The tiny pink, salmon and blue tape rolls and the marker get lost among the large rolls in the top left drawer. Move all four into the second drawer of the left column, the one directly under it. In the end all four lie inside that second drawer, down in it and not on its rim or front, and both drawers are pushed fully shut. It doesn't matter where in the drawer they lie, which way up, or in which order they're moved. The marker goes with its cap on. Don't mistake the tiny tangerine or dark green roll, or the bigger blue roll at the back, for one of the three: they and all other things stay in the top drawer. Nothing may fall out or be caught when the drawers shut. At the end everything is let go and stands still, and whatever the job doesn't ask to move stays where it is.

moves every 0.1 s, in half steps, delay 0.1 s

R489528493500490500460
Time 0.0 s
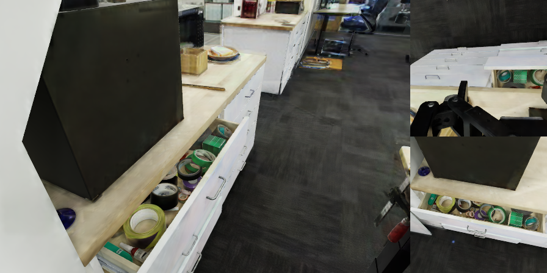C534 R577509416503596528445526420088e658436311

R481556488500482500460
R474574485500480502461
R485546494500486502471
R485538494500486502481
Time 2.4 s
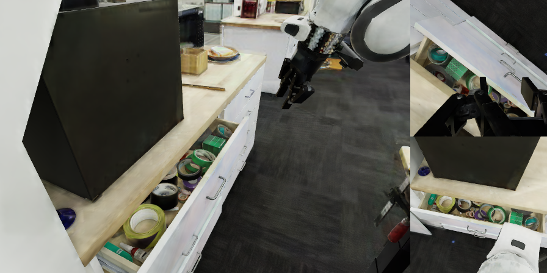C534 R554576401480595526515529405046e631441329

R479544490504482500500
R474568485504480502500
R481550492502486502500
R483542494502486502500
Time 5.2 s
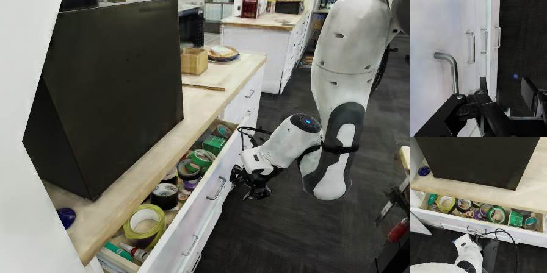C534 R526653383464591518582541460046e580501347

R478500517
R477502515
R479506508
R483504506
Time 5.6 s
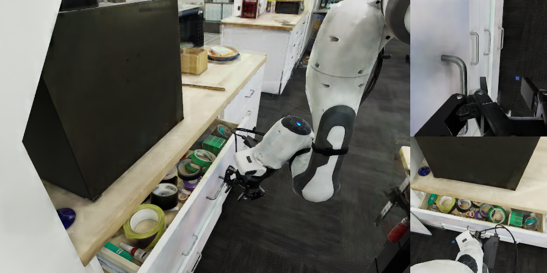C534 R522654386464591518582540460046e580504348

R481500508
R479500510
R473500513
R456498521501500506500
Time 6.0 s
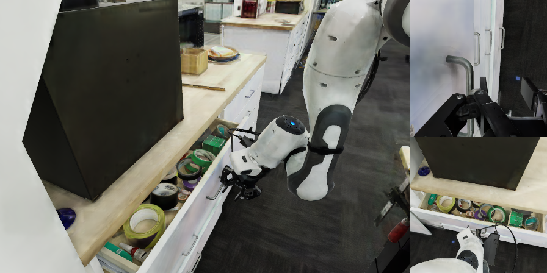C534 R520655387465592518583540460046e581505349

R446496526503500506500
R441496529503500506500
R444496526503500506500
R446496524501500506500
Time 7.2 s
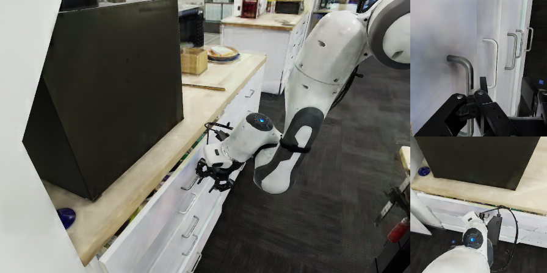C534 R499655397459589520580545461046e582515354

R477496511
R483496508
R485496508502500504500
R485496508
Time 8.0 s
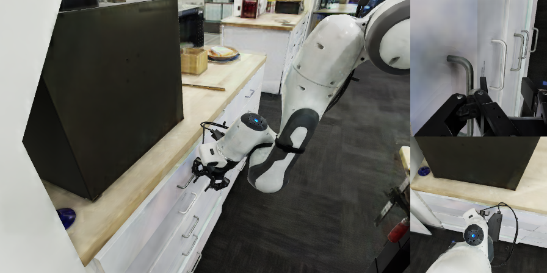C534 R495655399458589520580546462046e582517355

R494496503
R494496503
R494496503
R494496503
R496496502
R498498502
R500498500
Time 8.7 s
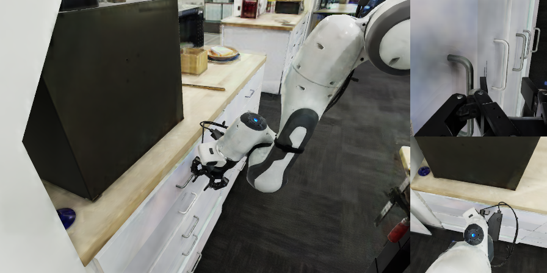C534 R494655399458588521580547462046e582517354

hold
hold
R515522492
R531546487
R533572486
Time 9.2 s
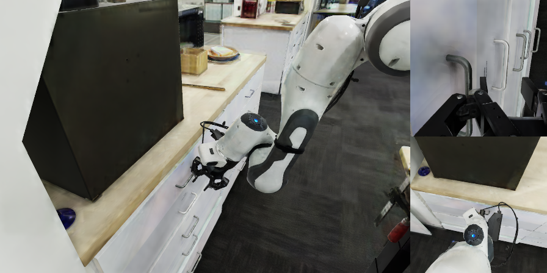C534 R495657398458588521580547462046e582519354

R519578492
R506574499
R504548500
R502544500498500496500
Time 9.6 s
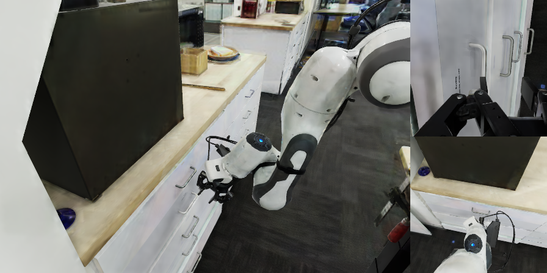C534 R499671397458588521579547462046e583531353

R498542502497500492500
R496548502495500492500
R490532505495500492500
R485516508495500490500
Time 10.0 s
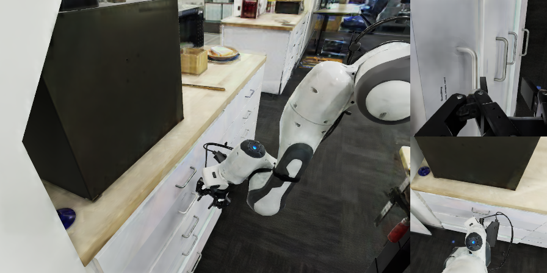C534 R498679397461590519581543461046e585539354

R487504507495500490500
R490506501495498494500
R494510503
R493508507498500496500
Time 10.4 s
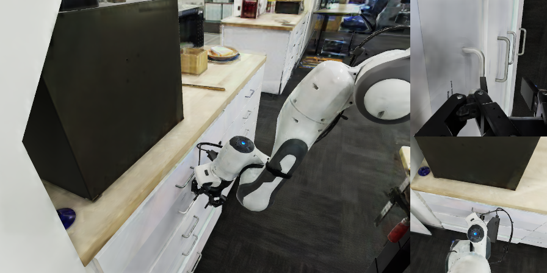C534 R495679399465592517583539460046e587541355

R490504505
R490504501497500494500
R492506505
R496508502
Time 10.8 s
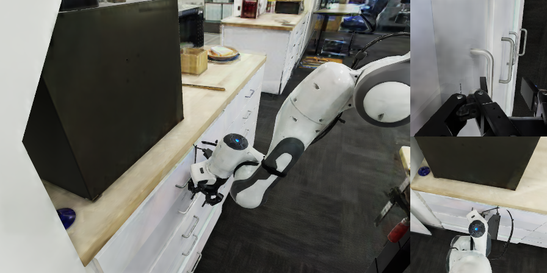C534 R492679400467593516584537459046e588544355

R502506500
R506506497
R506506497
R506504497
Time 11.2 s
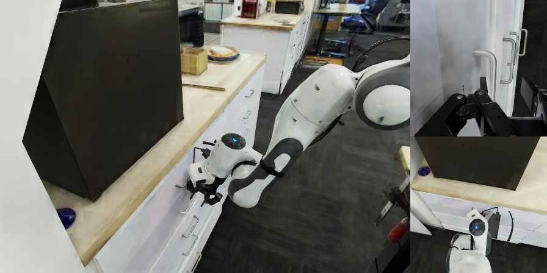C534 R492679400468593516584536459046e588545355

R506504497
R504504498
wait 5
R496512502
R492524505
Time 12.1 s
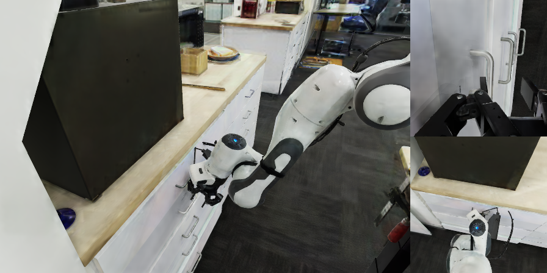C534 R492680400468593516584536459046e589546355

R493524507
R492518505
R494506503
R496502498
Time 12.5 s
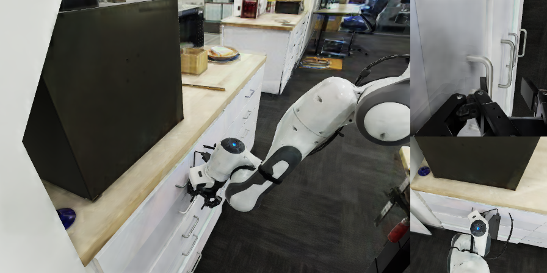C534 R491684401468593515584536459046e591553353

R504504496
R512504499
R523502493
R535502486
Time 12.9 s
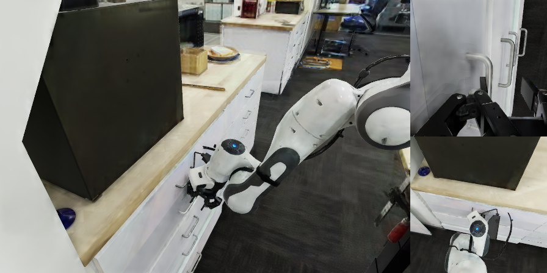C534 R492685400467593515584536459046e590552352

R554502476
R563502471
R573502468
R575502466
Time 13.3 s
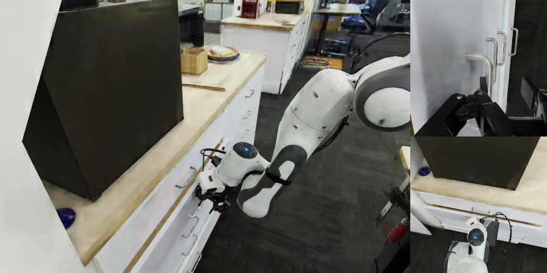C534 R501685396467593516584537460046e587543354

R559502473
R558502476
R558500476
R552498476
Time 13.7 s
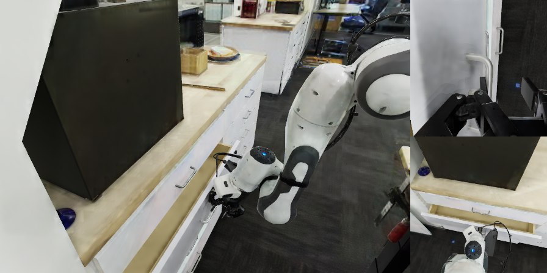C534 R513685390467593515584536460046e585536354

R544498481
R525454491499500494500
R512406497497500492500
R502372502494500485500
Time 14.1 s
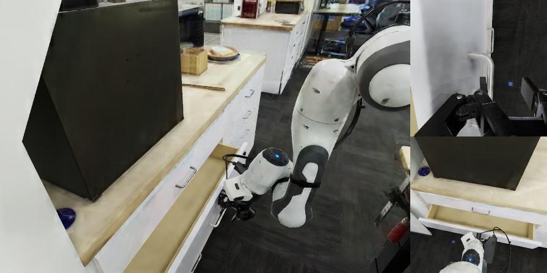C534 R519680387469594515585535460046e583528354

R502376502490500479500
R479420512490500479514
R458454525490500483514
R446480526493502487511
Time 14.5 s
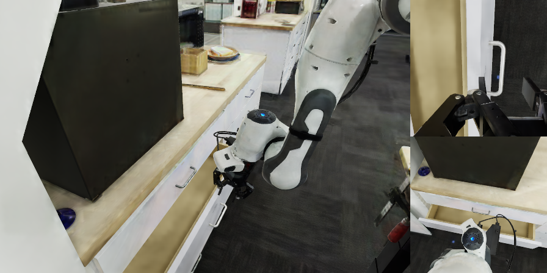C534 R517658389482598509588520458053e585505356

R462522516495502489500
R479556510495500489500
R485578508495500489500
R497548506497500494500
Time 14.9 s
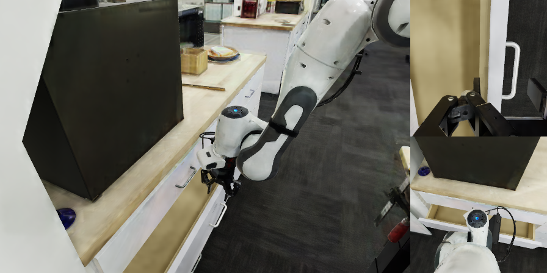C534 R510664391491599504590510457060e585512358

R508512499
R523496489
R529500489
R535500488
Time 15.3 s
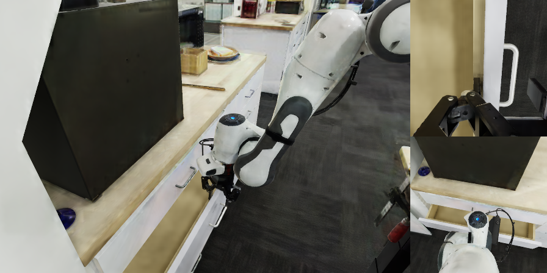C534 R512668390492600503590508457060e585516359

R544498483
R560498475
R564498475500502496500
R562498475
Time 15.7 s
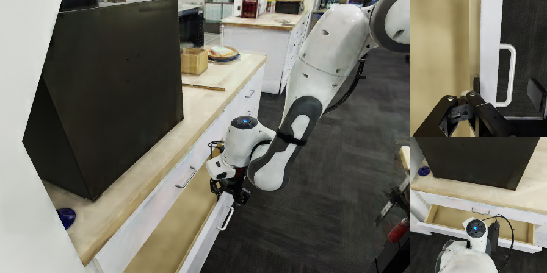C534 R520668386492600503590509457060e585512359

R558498478
R558498478
R560498475
R562498475500500496500
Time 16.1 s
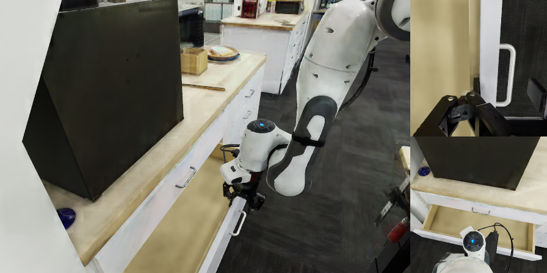C534 R531668381493600503590508457060e585507358

R562498475
R560498475
R560498475
R560498475
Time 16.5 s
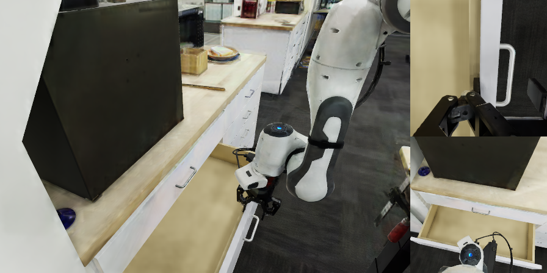C534 R542668376494600502590507457060e585504357

R560498477
R539498488
R533498490
R527496491502502498500
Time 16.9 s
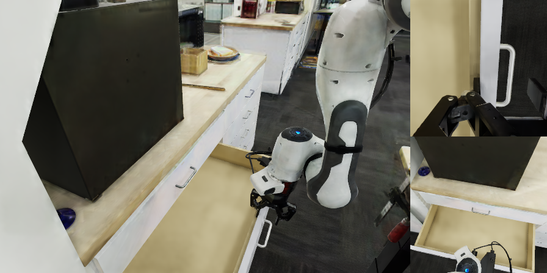C534 R551668371494600502590506457060e584502355

R529496489
R529496489
R525496489
R519498494
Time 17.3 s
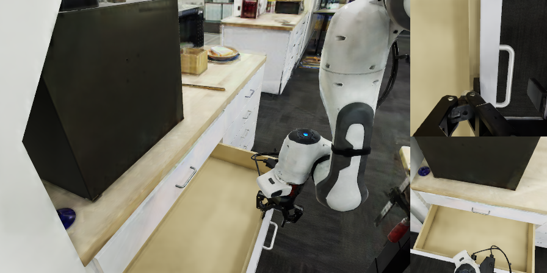C534 R556668369495600502590506457060e584501354

R517498494
R517498494
R519498494
R519498494
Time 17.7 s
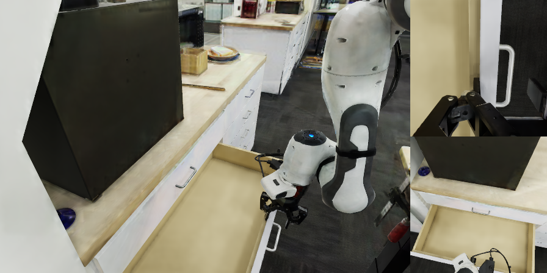C534 R558668368494600502590506457060e583501353

R514498497
R508498499
R504498502
R502498502
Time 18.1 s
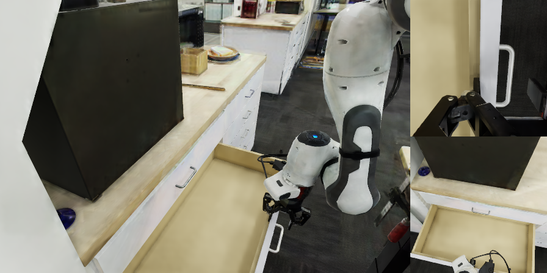C534 R560668367495600502590506457060e583501353

R502498502
hold
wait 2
R498462502500500502500
R494424505503500506500
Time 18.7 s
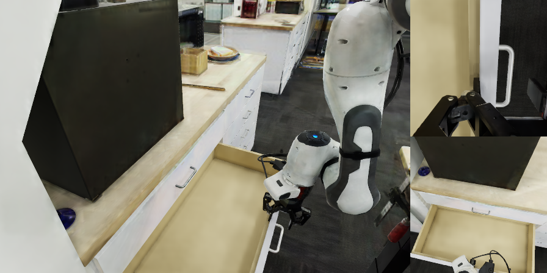C534 R560667367495600503590506457060e583500352

R462410518508500515466
R433428529511498523466
R423470532510498521469
R433488529505500513479
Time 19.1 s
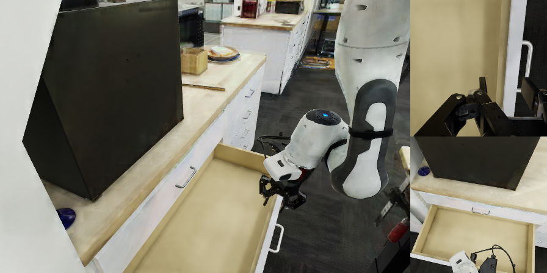C534 R551651372483598508589519458042e585489349

R435494531505500511489
R431494532505500511500
R433494529505500511500
R431496530503500512500
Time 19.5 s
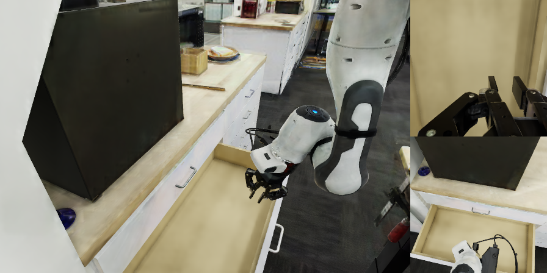C534 R538648378475596513587528458025e585491349

R431494530503500512500
R433496531505500511500
R433494531505500510500
R431494530505500510500
